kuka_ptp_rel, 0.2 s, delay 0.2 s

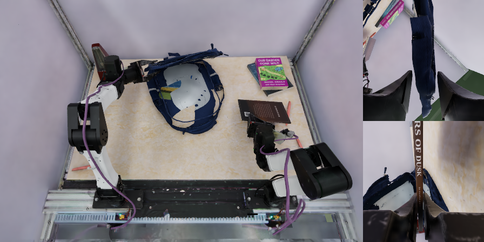R joints 15 79 7 51 26 98, 334 -264 95, 92 -22 -33, -33 6 -94, 7. L joints 0 111 77 10 49 -113, 509 157 234, 60 -75 -27, 65 26 72, 40. Camera -151 17 956, 48 3 -88, 0 -100 -3

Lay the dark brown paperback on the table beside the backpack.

R: PTP_REL {A1 -0.25, A2 3.42, A3 0.49, A4 0.79, A5 -0.81, A6 0.55}
R: GRIP(7.7)
L: GRIP(14.9)
